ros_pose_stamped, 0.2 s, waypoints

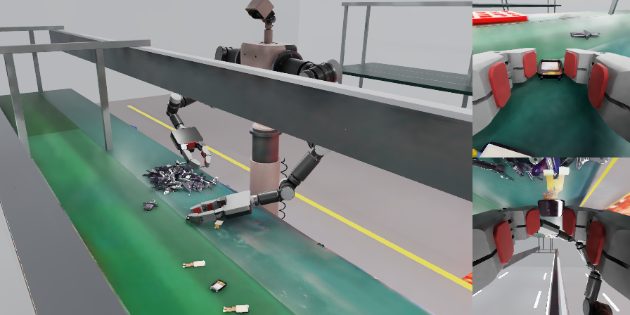R 318 -68 109, -6 89 -46, -100 -5 3, 30. L 502 230 19, 83 -48 -27, -51 -86 -2, 37. Base. Camera 1061 1715 855, -43 -83 -34, -89 46 0
right_pose: {position: {x: 0.3182, y: -0.0682, z: 0.1087}, orientation: {x: -0.615, y: 0.592, z: 0.386, w: 0.349}}
right_gripper: {position: 0.0297}
left_pose: {position: {x: 0.5015, y: 0.2298, z: 0.0193}, orientation: {x: 0.766, y: -0.216, z: 0.587, w: 0.149}}
left_gripper: {position: 0.0368}
base: {forward: 0.0000, left: 0.0000, turn_left: 0.000}

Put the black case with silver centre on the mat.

right_pose: {position: {x: 0.3183, y: -0.0682, z: 0.1088}, orientation: {x: -0.615, y: 0.592, z: 0.386, w: 0.349}}
right_gripper: {position: 0.0294}
left_pose: {position: {x: 0.5015, y: 0.2287, z: 0.0216}, orientation: {x: 0.767, y: -0.214, z: 0.586, w: 0.150}}
left_gripper: {position: 0.0362}
base: {forward: 0.0000, left: 0.0000, turn_left: -0.001}
